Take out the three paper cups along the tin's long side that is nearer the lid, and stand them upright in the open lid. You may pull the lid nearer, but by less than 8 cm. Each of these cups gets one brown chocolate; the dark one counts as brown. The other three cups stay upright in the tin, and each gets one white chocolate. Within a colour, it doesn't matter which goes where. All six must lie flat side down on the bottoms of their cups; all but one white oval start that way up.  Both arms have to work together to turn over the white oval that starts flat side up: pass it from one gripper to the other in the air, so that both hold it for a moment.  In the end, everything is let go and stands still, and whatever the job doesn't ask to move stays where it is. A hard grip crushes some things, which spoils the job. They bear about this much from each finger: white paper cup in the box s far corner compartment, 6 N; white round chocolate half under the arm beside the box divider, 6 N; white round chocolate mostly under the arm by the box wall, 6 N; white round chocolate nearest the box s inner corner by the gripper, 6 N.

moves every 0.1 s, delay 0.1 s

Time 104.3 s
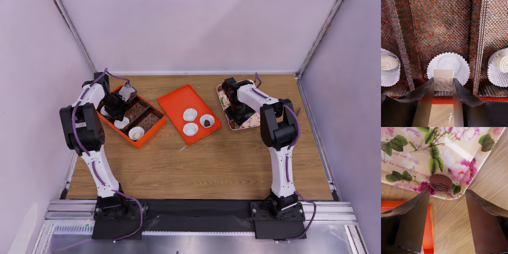C559 R549733392530594518559496420054 L411726398523594524572501430026

R496512508504501501500 L500530497
R496509508503501501500 L500525497
R496508507503501501500 L500523496
R497507506 L501519494
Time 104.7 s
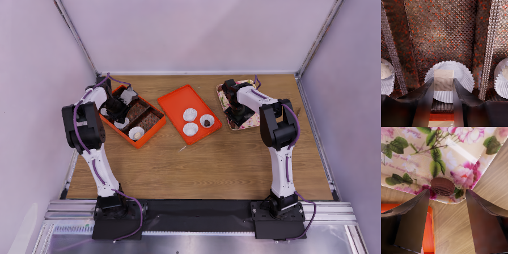C559 R549735393529594519559498420054 L411731399522594526572502430026

R497507505 L501518491497500500500
R497506504 L502518489496500500500
R498506504 L501516489496500500500
R498505503 L501513490497500500500
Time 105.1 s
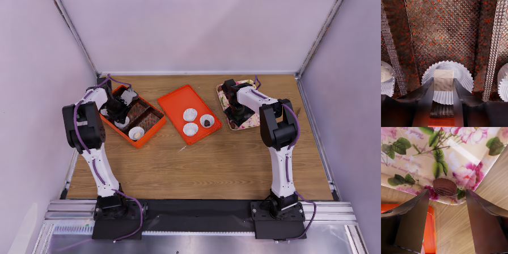C559 R549735394529594520559499419054 L411733399522594526572502430026

R498505502 L501513491497500500500
R499505501 L501511491497500500500
R500505500 L500506495
R501505499 L499502499
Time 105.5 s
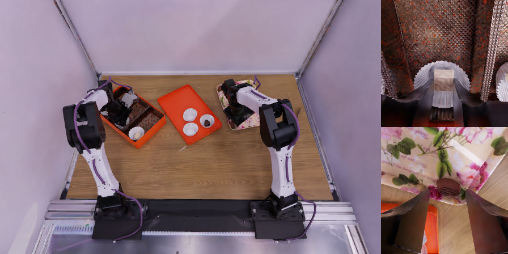C559 R548735395528593522559501419054 L411736397523595523572500430026

R501505499
R501504498
R500502499
hold
